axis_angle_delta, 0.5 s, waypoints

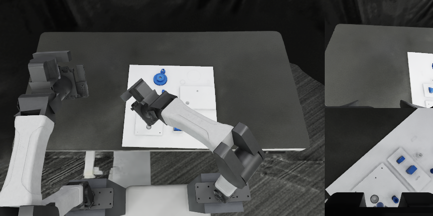R 270 4 83, 33 29 -90, 68 -73 2, 13. L 339 249 225, 74 0 -67, 1 -100 1, 74. Camera -39 -22 909, 39 -2 -92, -5 -100 1

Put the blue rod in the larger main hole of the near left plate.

right position: -0.7 0.3 -2.6; rotation: -0.13 0.53 0.84 1.5; gripper: 0.0
left position: 0.0 0.0 0.0; rotation: 0.24 0.80 0.55 0.1
